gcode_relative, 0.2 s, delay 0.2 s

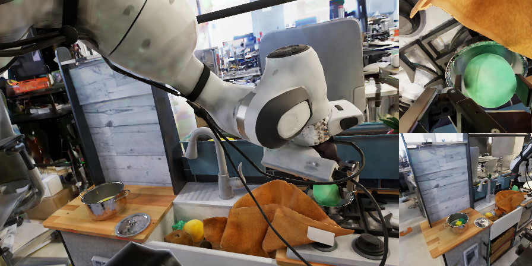R 731 -391 72, 30 -16 -94, 47 88 0, 67. Camera 171 -366 420, 86 41 -30, 37 -91 -18

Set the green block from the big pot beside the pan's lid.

G91 G1 X-6.2 Y6.7 Z40.6 A0.0 B0.0 C-0.3 S64.0
